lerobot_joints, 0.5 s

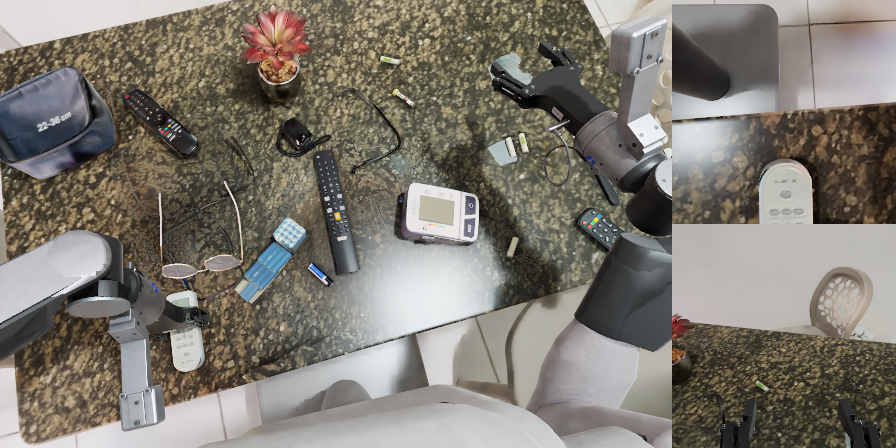R joints -5 10 35 -125 -1 47 49, 464 -331 237, 93 23 -27, 24 -97 -1, 70. L joints -96 67 126 -122 21 -33 -65, 224 240 23, -17 0 -99, -1 100 0, 58. Camera 146 3 748, 27 -6 -96, -21 -98 0
{"right_j1.pos": -5.2, "right_j2.pos": 9.7, "right_j3.pos": 35.0, "right_j4.pos": -125.5, "right_j5.pos": -1.4, "right_j6.pos": 46.6, "right_j7.pos": 49.1, "right_grip.pos": 100, "left_j1.pos": -95.8, "left_j2.pos": 67.0, "left_j3.pos": 126.4, "left_j4.pos": -121.7, "left_j5.pos": 21.0, "left_j6.pos": -33.1, "left_j7.pos": -64.6, "left_grip.pos": 82}

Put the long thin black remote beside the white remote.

{"right_j1.pos": -5.2, "right_j2.pos": 9.7, "right_j3.pos": 35.0, "right_j4.pos": -125.5, "right_j5.pos": -1.4, "right_j6.pos": 46.6, "right_j7.pos": 49.1, "right_grip.pos": 100, "left_j1.pos": -104.1, "left_j2.pos": 67.4, "left_j3.pos": 122.9, "left_j4.pos": -126.0, "left_j5.pos": 8.2, "left_j6.pos": -32.7, "left_j7.pos": -74.2, "left_grip.pos": 82}
